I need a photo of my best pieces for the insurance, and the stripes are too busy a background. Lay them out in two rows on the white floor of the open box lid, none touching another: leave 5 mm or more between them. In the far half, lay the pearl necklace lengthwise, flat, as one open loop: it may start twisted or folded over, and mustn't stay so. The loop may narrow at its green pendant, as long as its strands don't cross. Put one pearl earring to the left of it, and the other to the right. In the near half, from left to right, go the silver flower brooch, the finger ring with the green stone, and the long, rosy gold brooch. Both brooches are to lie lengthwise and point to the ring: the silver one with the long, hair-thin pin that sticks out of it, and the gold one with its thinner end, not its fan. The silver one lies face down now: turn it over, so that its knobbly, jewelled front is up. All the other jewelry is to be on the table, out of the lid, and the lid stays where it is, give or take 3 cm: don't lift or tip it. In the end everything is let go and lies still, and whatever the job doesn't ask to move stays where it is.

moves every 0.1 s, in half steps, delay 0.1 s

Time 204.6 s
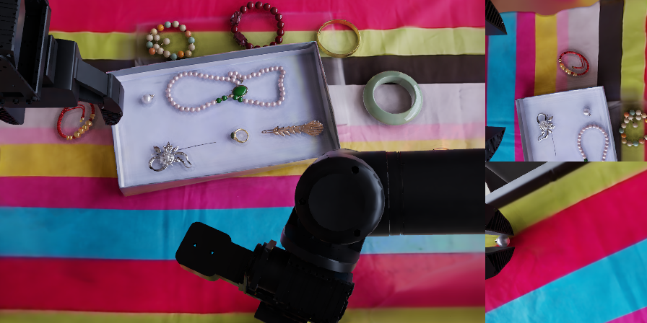C570 R517711272500600500542500591013e587624277 L453676322500600500600500498095e399598267

R498466502
R500470502
R500476502 Le502482502
R500482502 Le502480502
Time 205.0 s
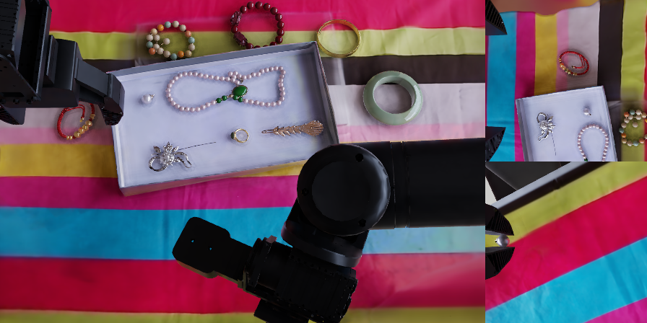C570 R516705272500600499542500591013e587621278 L454676322501600500600499498095e399598267

R500484502 L496498502
R500486502
R500486502
R500486502
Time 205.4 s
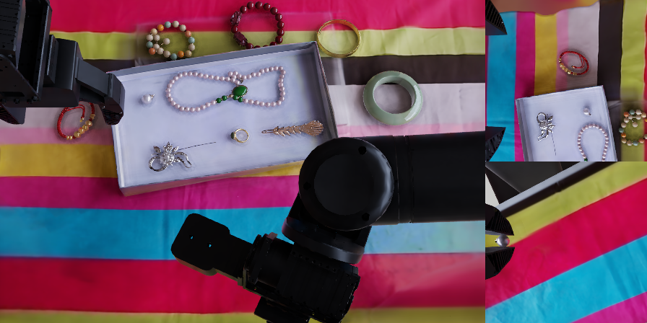C570 R517702272500600499542500591013e588619279 L454676322500600500600500498095e399596267

R500488502
R500492502 Le502484500
R500496500 Le502486500
hold
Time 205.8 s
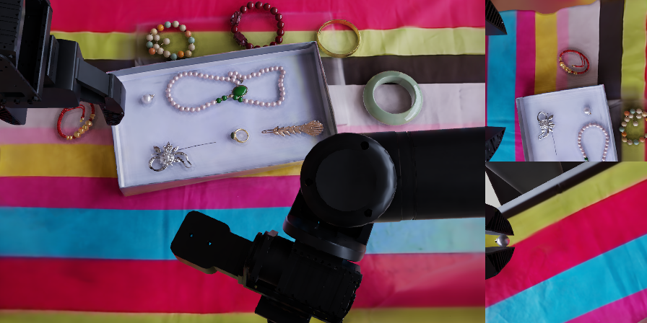C570 R517700272500600500542500591013e588618279 L454676322500600500600500498095e399595267

hold
hold
hold
hold
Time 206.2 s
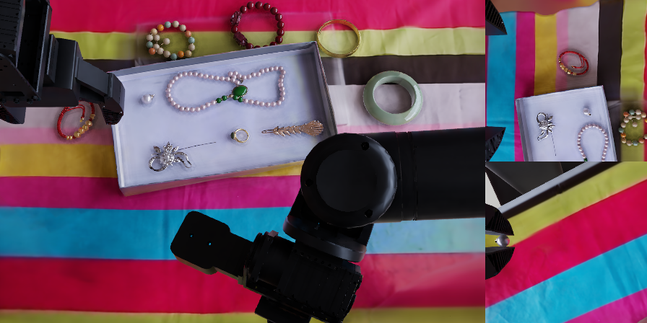C570 R517700272500600500542500591013e588617279 L454676322500600500600500498095e399595267

hold
hold
hold
R502494530502496504500
R505488560504494506500
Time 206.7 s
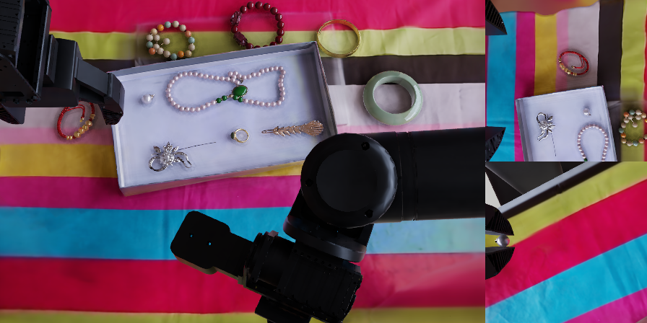C570 R517700273499600499540501592013e588617279 L454676322500600500600500498095e399594267

R506486578506494508500
R504492578507492510500
R506498576509492510500
R506500574507492510500e514500495
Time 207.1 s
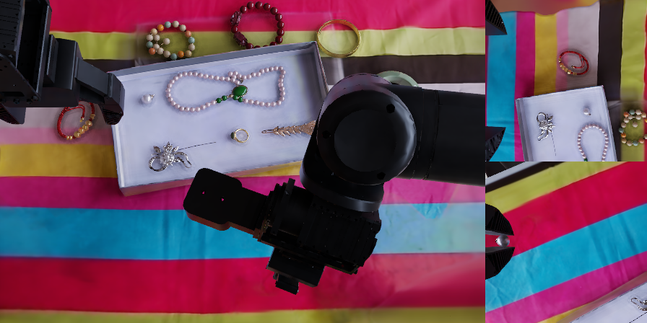C570 R518698289493600505534498594013e590617278 L454676322500600500600500498095e399594267

R504500572507490510500e514494495
R508496580509488510500
R506498572507488510500
R506500568506490506500
